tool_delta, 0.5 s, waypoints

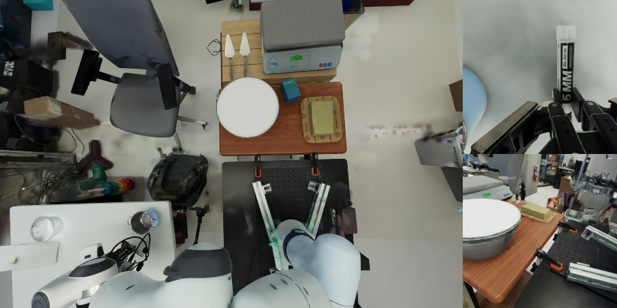R -503 755 -359, 1 100 -6, -45 -5 -89, 16. Camera 844, -8 99 8, 100 8 0

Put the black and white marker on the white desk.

R496494511505496501484
